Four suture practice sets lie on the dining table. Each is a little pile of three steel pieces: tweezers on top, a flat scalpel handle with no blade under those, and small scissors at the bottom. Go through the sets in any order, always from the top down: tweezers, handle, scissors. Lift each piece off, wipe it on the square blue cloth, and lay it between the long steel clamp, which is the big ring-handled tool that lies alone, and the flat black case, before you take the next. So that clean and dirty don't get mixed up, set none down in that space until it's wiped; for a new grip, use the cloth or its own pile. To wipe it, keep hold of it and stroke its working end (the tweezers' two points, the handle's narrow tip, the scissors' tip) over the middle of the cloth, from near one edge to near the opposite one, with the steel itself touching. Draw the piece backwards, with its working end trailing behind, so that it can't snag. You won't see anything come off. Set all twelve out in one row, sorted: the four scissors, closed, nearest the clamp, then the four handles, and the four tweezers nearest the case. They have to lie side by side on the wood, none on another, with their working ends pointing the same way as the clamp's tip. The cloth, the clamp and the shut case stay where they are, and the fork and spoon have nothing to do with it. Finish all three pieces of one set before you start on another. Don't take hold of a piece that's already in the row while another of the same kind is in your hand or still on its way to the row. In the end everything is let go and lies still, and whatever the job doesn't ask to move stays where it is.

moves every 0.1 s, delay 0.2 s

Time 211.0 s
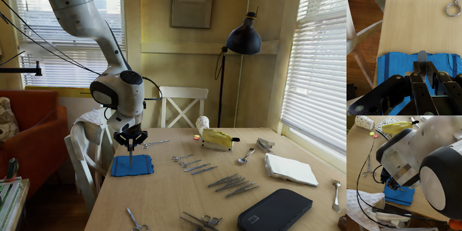C516 R457595459489589543598501522012e412447386

R500500500500500500490
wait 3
R499502501
R498504501
R496505502
R496506503
R496507503
R497507503
R498508503
R499509502500499500490
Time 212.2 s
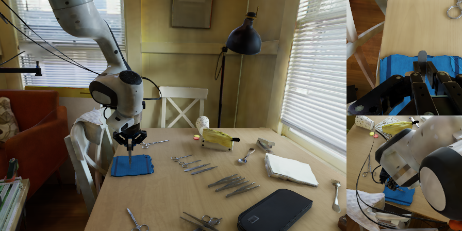C516 R456595460489589544598502522012e412447386

R500510501
R501511501
R501512501
R500500500500500500490
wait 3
R499502501
R498504501
R496505502
R495506503
R495506504
R500500500
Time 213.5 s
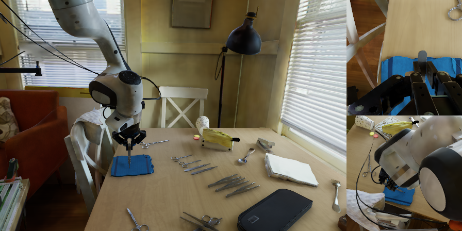C516 R455595460489589544598502521012e412447386

R500500500
hold
hold
R500505503
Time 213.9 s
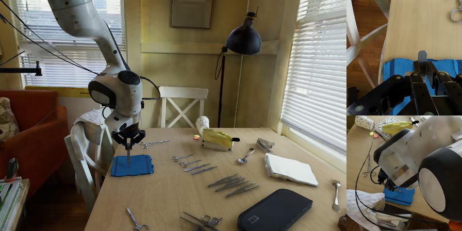C516 R454595461488589544598502521012e412447386

R499509507
R497511514
R496512521500500500490
R495512526
R495513529
R494513529
R494513529
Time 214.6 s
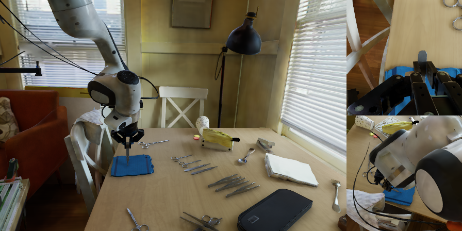C516 R452595465488589545597502522012e412448388

R494513529
R494513529500501500490
R494513528
R493514528
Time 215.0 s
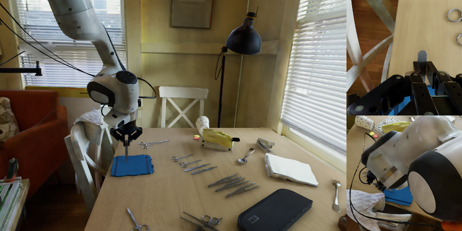C516 R449596473488589545598502522012e412450391

R494514525
R495514522
R496497520
R496481519
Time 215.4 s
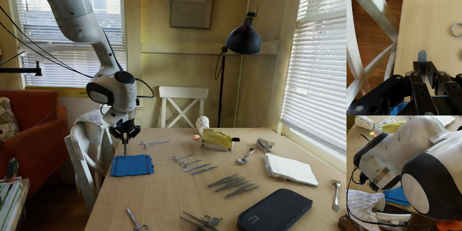C516 R446596480488588545598502522012e411452394

R505477509499495500490
R512476499498489499490
R522484485497482500490
R530492475495477500490
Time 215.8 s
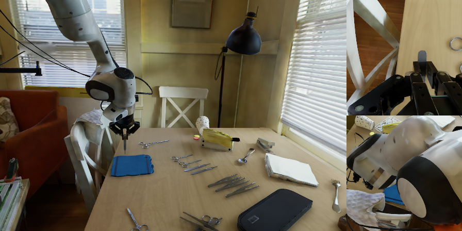C516 R446593485488589545597501523012e410452395

R536498470495475500490
R539501469495473500490
R530503477497478500490
R531504478497478500490
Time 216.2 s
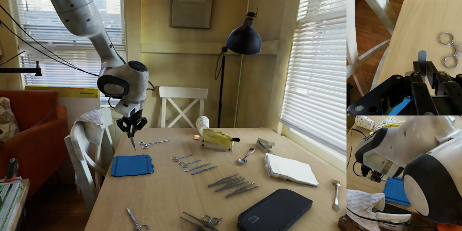C516 R454589479482591538591500542012e411450392

R532507478496476499490
R526509482497479500490
R531510480497478500490
R535511477496476499490
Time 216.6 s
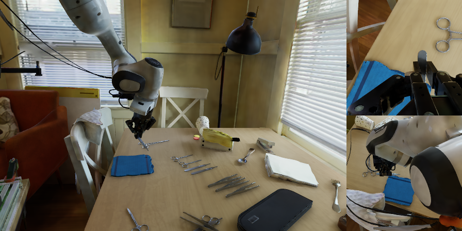C516 R463587472477592531581500559012e414450390

R529511480497479500490
R533511479497478499490
R536511477497476499490
R530511480497479499490
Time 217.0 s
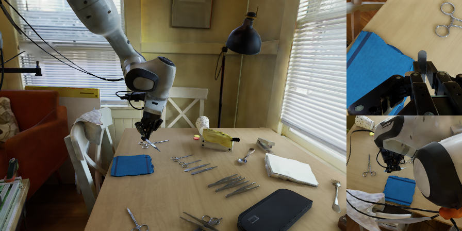C516 R472587466475594525569500573012e418452389

R534510478497478499490
R536510475496475499490
R530510479497479500490
R534510477497478499490
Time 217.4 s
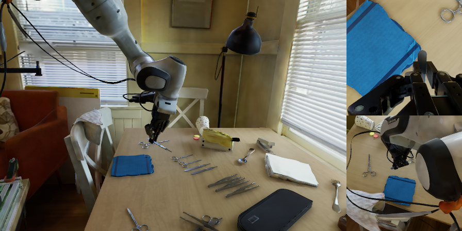C516 R481587461474595518554499584012e421455389

R537511475497476499490
R531511478497479499490
R534510476497477499490
R536510474497475499490
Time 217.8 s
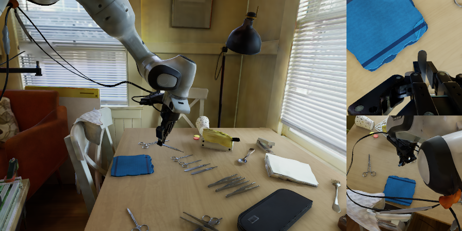C516 R490587455475596511537499593012e425458389

R530510478497479500490
R534510476498478499490
R537510473498476499490
R531510477498479499490
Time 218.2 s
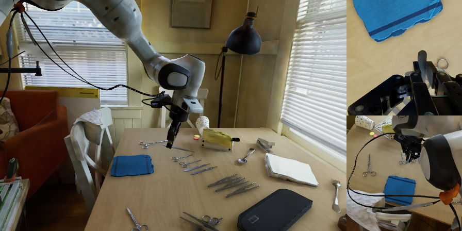C516 R499587449477597506519499598012e429460389

R534510475498478499490
R537510473498475499490
R531510477498479499490
R534513475498478499490
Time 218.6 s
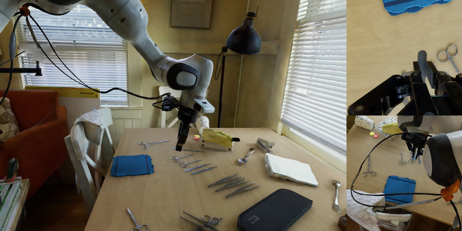C516 R508587443480598502501498600012e432463388

R536517473498476499490
R530517476498479500490
R532523475498477499490
R533527476499476499490
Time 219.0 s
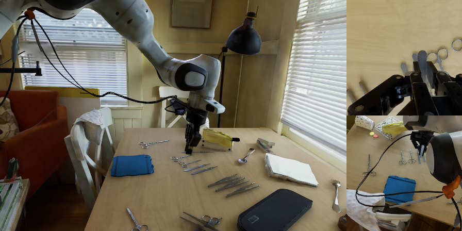C516 R517588437484599498482499598012e435466387

R528526480499479499490
R527529483499480499490
R524531487500482498490
R521530490500483498490
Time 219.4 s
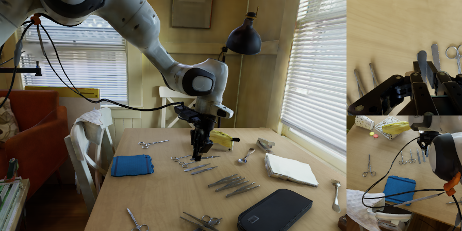C516 R524592431486599495464499593012e439470386

R516525493500487499490
R512524495500491500490
R509522497500494500490
R508522498500495500490
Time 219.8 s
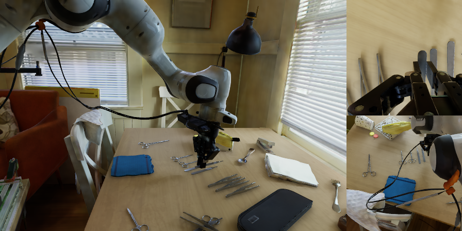C516 R528597428488599494454500589012e441473386

R507523498500495500490
R506520498500495500490
R506520498499496500490
R506519498499496500490
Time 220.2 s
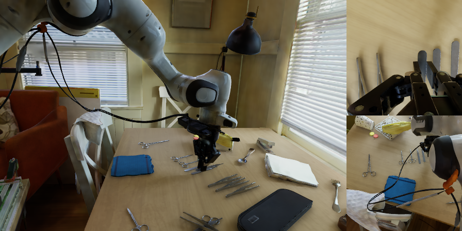C516 R528600428488599494452500588012e442475387

R506518498499496500490
R506517498500496500490
R506517498500496500490
R506515498500496500490
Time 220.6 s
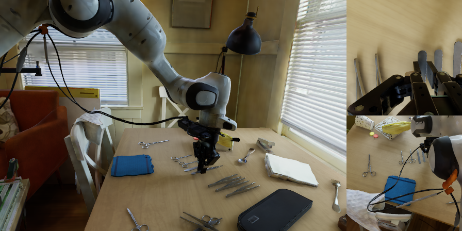C516 R528602428488599494452500588012e443476387

R506514498500496500490
R506512498500496501490
R506512498499496501490
R505512498499496501490
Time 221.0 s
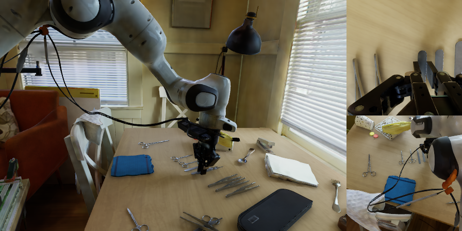C516 R528603428489599494452500588012e443477387

R504512497499496501490
R503511497499497501490
R503508497
R502503498
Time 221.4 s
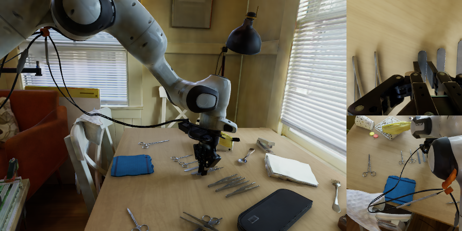C516 R529605428489599494450500587012e444478387

hold
R499498500
R497498500
R497498500
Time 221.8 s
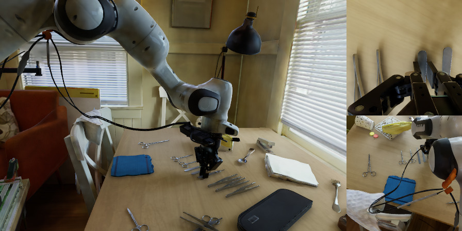C516 R531607428489599493449500586012e445480387

R497498499
R498498499
R499498499
R499498499
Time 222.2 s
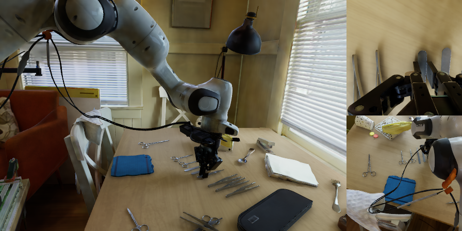C516 R530606428488599493449500586012e445480387

R499498500
R499498500
R499498500
R499498500
R499498500
R499498500
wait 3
R499500499500500500514
R499500499500500500513
R499501499500500500513
hold
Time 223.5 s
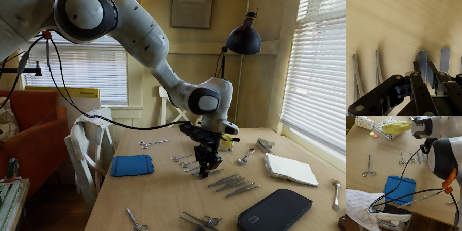C516 R530606428488599493449500586016e445480387

hold
hold
hold
hold
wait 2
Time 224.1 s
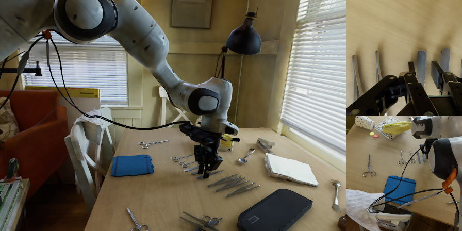C516 R530606428488599493449500586025e445480387

hold
R500492500
R500485500
R500475500
R499468499
R494464494500494500506
R488463489500489500506
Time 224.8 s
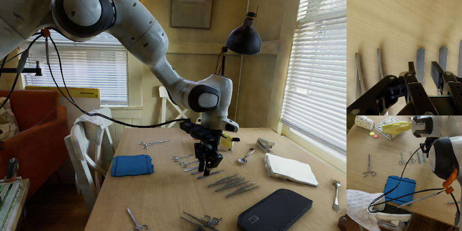C516 R530602428489599493449500586025e444478387

R480474480500481500500
R472485472501476499500
R467494466501473499500
R465499463503472498500
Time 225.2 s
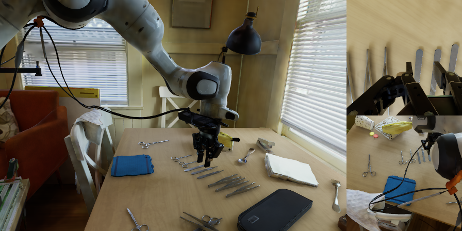C516 R528593426490599492441500580031e440470384

R463500462503471498500
R463498463504471498500
R462496464504470498500
R463495466505470497500
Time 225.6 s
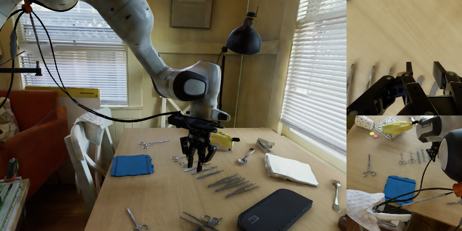C516 R519593415492599490422500562031e434461380

R464495466505470497500
R464494467505470497500
R465494467505470498500
R466493467505471498500
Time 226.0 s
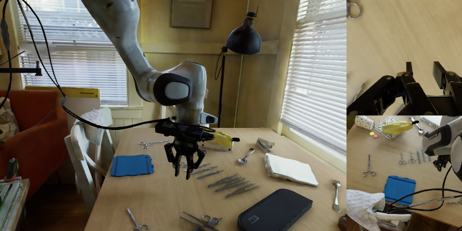C516 R508594403495599491407499538031e428452373

R468493467505471497500
R469493467505471497500
R469493467505470497500
R470493467504470497500
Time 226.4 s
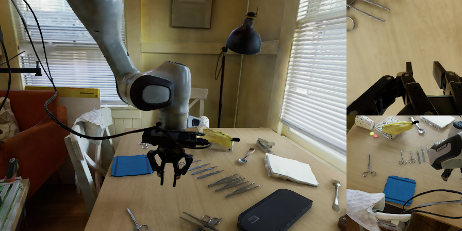C516 R497594392496600493401497511031e422446367

R471492467504470497500
R471492468504471497500
R474491469504471497500
R476491471505471497500
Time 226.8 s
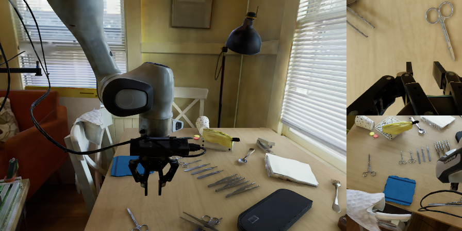C516 R487594381497600495402496482031e416442361

R482498477505474498500
R487505482504476498500
R496514491503484497500
R503520498503491497500
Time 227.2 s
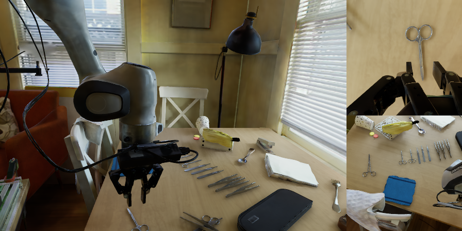C516 R477594372497600497410496456031e410439357

R509522503503495497500
R513521503502497497500
R515520503502498497500
R516518502501498497500
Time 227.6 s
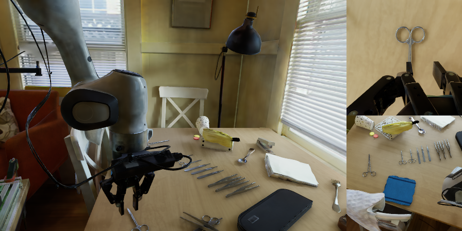C516 R473599370497600499415497448031e412439356

R517516501501499498500
R517514501
R519513502
R519512502501499497500
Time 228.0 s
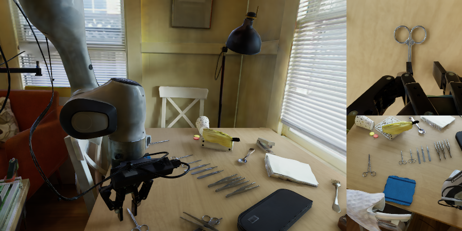C516 R472603370497600499415497447031e416441357

R519510502501499497500
R519509502501499497500
R519508502501499497500
R519508502500499497500
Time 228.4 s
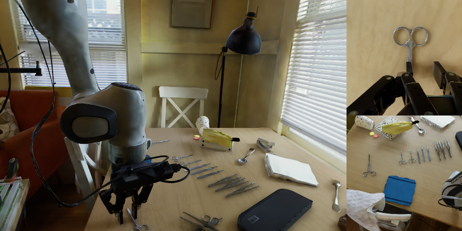C516 R472605370497600500415497447031e418443357

R518507502
R518507503
R517506504
R517506504
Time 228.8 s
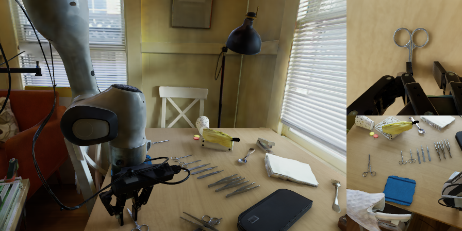C516 R473606369497600499416497446031e420443357

R517506503
R517506503
R515506503
R510506502
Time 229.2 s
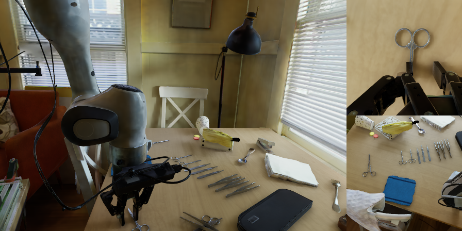C516 R474606370498600499416498446031e420443357

R504505501
R500505500
R497505500
R496505500
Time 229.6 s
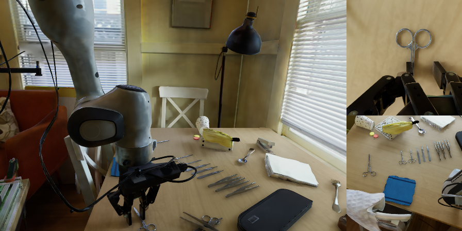C516 R478606370501600500416500446031e422444357

R495505499
R495505499
R495498499
R495491499
R495480499
R495469499
R490454505
R486441510
R482433514
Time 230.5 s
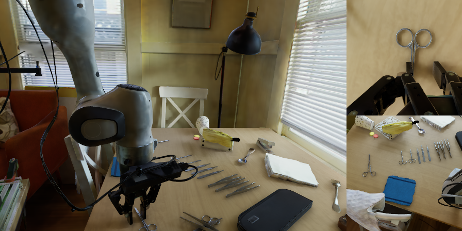C516 R479605371500600500416500446031e420444357

R477429514
R476444508
R477460502
R479476498
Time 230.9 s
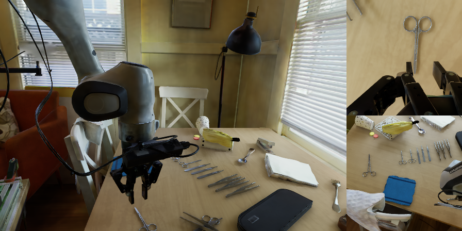C516 R478592376500600499415500447031e408438357

R481486497
R484489497
R486489498
R490488498
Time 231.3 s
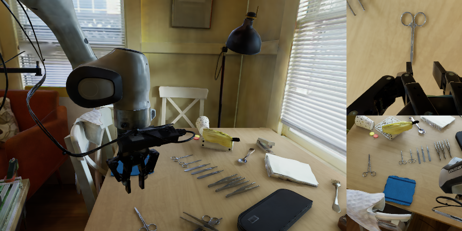C516 R476587376501600499415500447031e400435357

R495488498
R499489498
R501493498
R502497498
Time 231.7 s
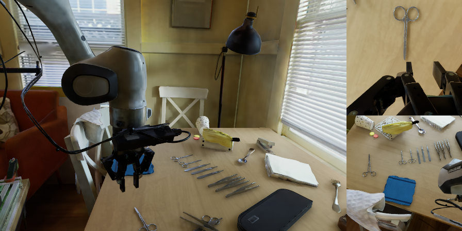C516 R473585376499600500416499446031e397435357

R502500499
R502502500
R502503501
R501503501
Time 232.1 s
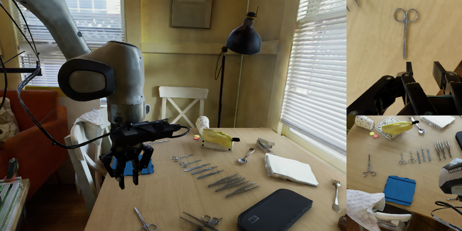C516 R473583375500600499416500446031e394434356

R501503501
R501503501
R501503501
R502503501
R502503501
R502502501
R503501501
R504500501
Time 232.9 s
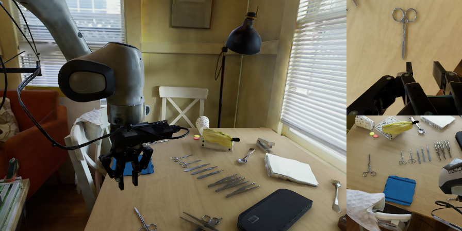C516 R472584375499600499416499446031e395434356

R504499501
R503499501
hold
hold
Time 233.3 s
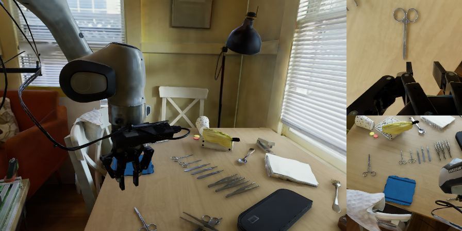C516 R473584376499600500416499446031e396434357

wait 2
R508511495500501500500
R518522491500502500500
R518523490
R524531487500503500500
R527534485
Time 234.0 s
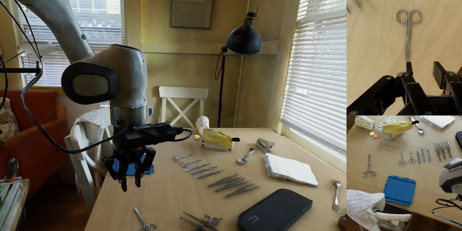C516 R475585375500600500415500447031e399435357

R524529487
R517530490
R511529494
R506527497
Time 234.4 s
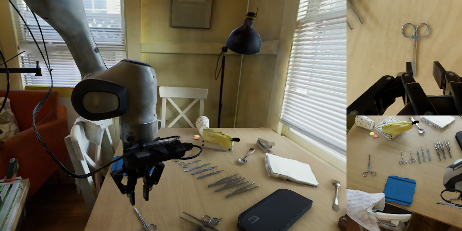C516 R481593372499600501414500449031e410439356

R504522498
R503518498
R503515498
R503513499
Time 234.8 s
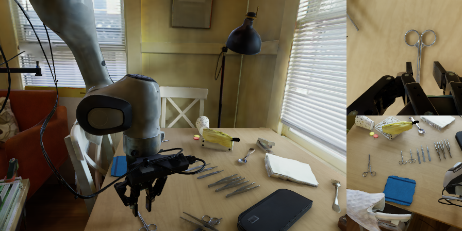C516 R482601371499600501414499448031e418442356

R503511499
R503510500
R503508500
R502507500
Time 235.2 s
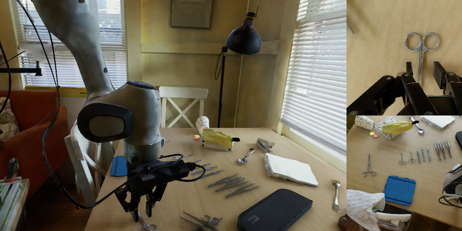C516 R482604371498600501414499448031e422445356

R502506499
R502505499
R502504499
R502504500
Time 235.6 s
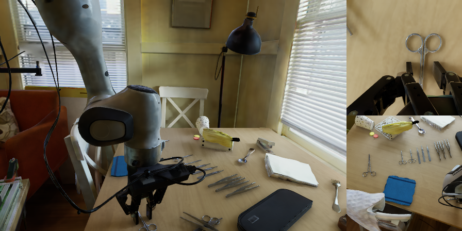C516 R482606371498600501414499448031e424446357

R501503500
R501503500
R500503499
R500503499
R500503499
R500503500
